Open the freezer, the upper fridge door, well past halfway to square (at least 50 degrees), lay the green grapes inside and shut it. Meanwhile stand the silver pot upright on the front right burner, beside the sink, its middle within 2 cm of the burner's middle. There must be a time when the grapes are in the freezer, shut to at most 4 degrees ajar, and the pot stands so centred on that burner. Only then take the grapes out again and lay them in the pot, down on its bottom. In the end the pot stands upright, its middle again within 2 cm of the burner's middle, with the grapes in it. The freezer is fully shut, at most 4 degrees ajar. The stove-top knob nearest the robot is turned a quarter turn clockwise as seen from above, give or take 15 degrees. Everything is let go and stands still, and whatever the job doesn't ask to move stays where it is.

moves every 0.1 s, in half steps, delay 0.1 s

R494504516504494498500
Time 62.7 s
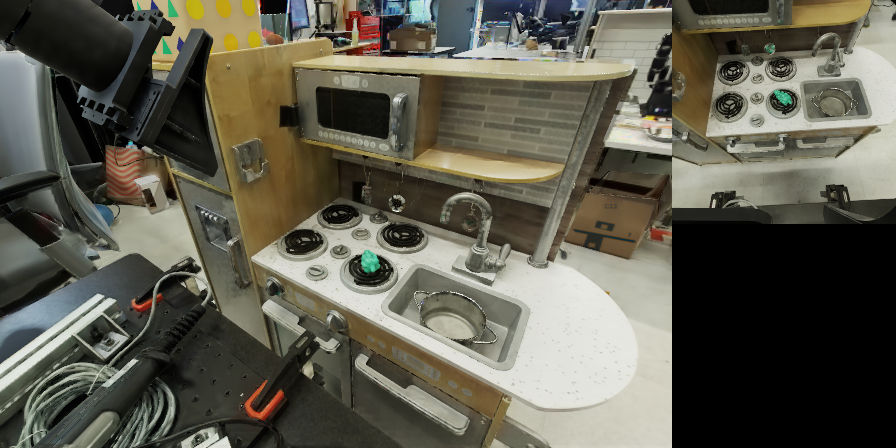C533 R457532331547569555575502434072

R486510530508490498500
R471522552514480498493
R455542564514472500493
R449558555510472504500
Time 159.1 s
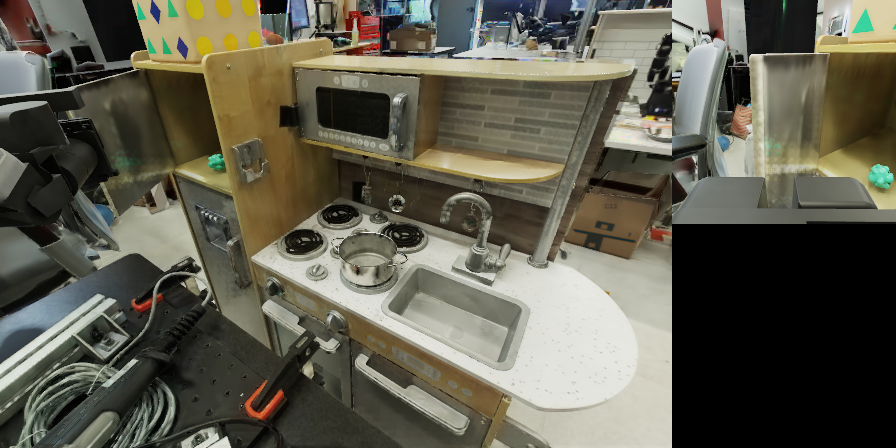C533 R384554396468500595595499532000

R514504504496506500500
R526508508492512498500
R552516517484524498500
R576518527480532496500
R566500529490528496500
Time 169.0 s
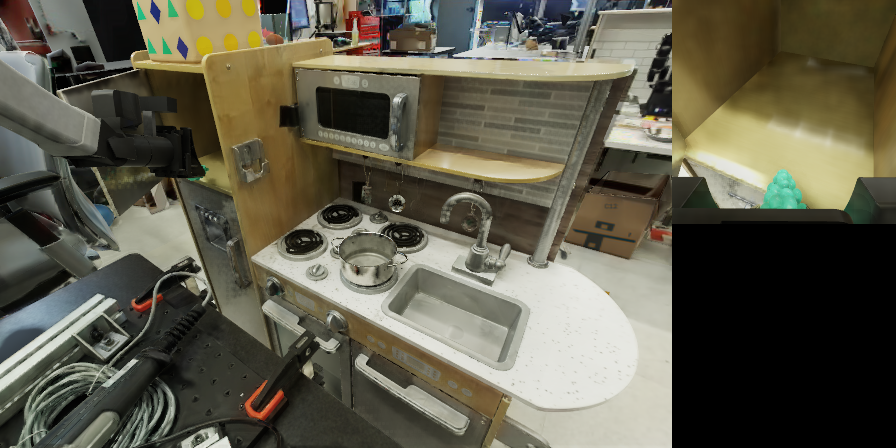C533 R413574420525538589596499473035

R495454418504504500500
R515456426502506502500
R533460430502510502500
R547464429500512504500
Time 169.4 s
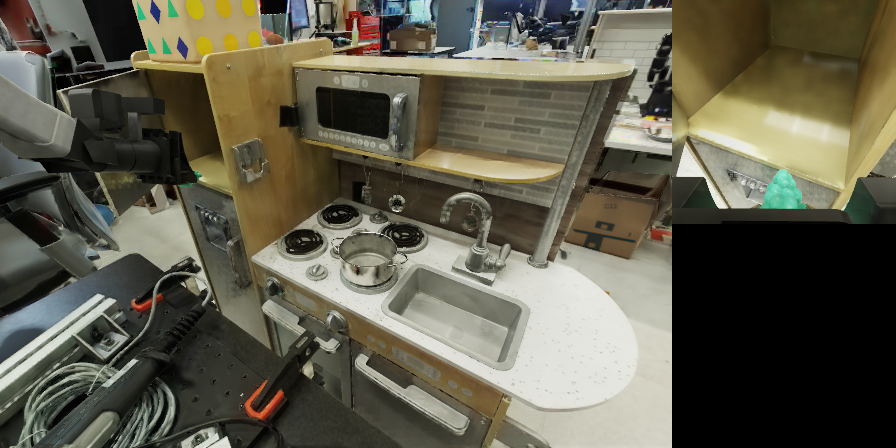C533 R414572410527540588596499471035

R545468446502510502500
R553472447500512502500
R553476443498512502500
R561478433496512504500
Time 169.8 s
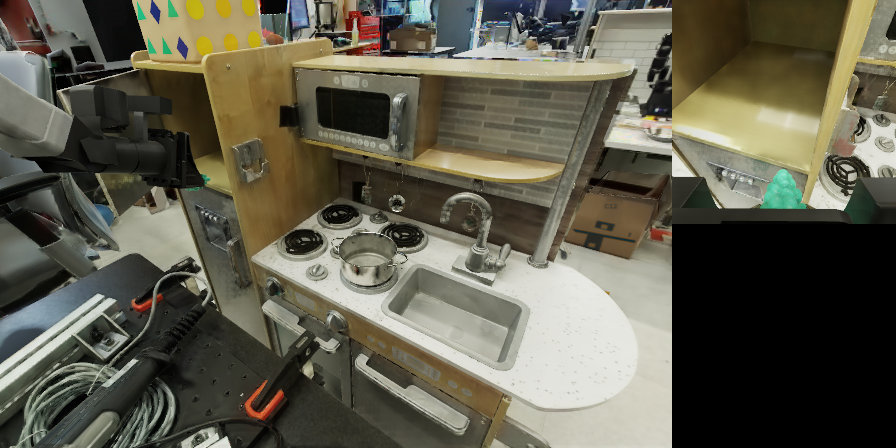C533 R423572402532543584594499465035

R549474447500510502500
R551476453500508504500
R552484455498506504500
R565488449496508506500
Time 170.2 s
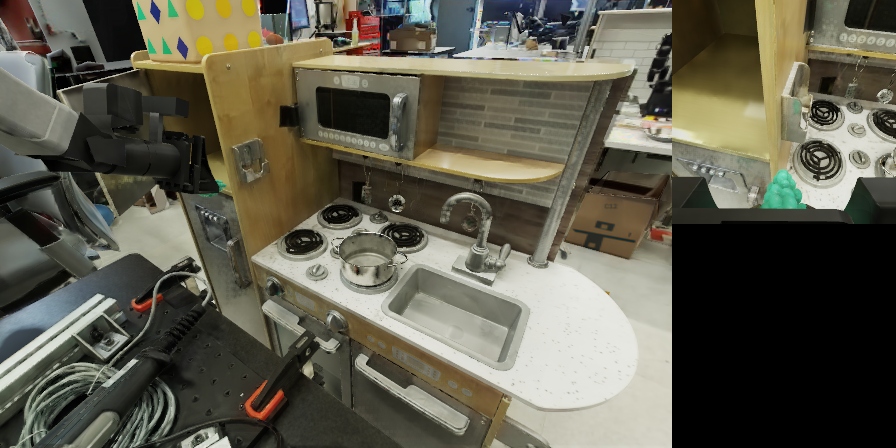C533 R433572396539546580590499457035

R548486459498504504500
R546486466498502504500
R550488473498500504500
R564490475498500504500
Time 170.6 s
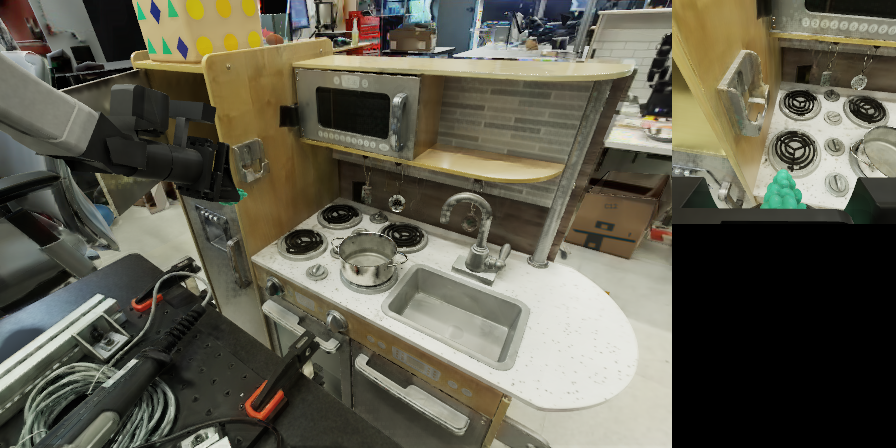C533 R444575390542551575587499451035

R552482485
R552484495500496502500
R556490503498496502500
R572498505498498504500
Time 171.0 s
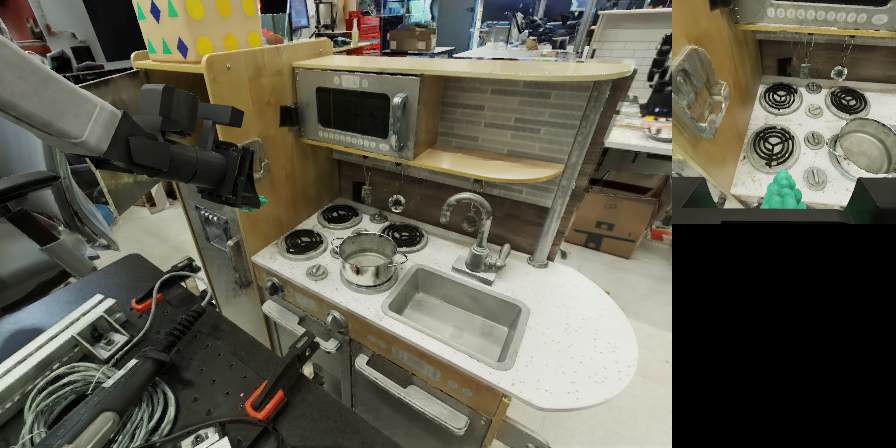C533 R457575387545554571585500447035

R554504501
R552508499496496502500
R556508501496494502500
R572506503496496502500
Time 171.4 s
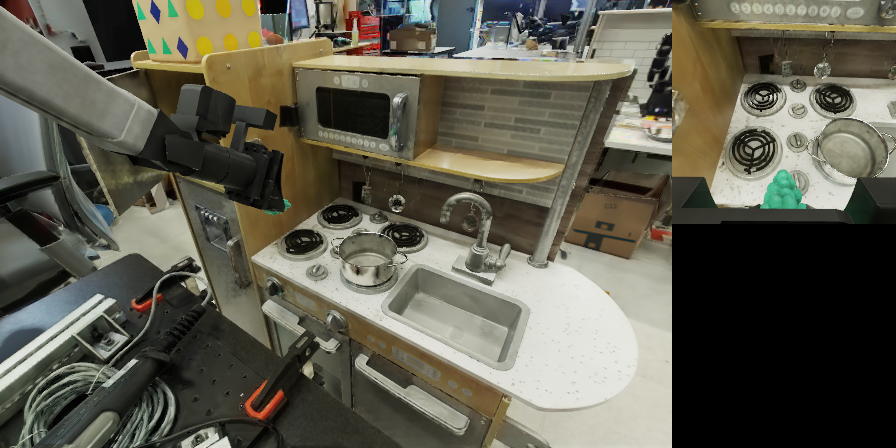C533 R466578386545557568583501444035

R556502499
R556502499496496502500
R558504501496496504500
R572506503496496504500
